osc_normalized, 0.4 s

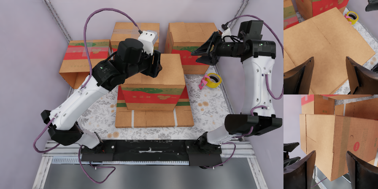R 346 -213 400, 56 68 -47, 7 -61 -79, 57. L 284 -14 413, 69 -62 -37, -60 -78 17, 58. Camera -113 29 855, 49 2 -87, 0 -100 -2

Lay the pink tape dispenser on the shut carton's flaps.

[0.077, -0.278, -0.038, -0.160, -0.073, -0.128, -0.32, -0.016, 0.279, -0.013, 0.033, -0.010, 0.141, -0.34]
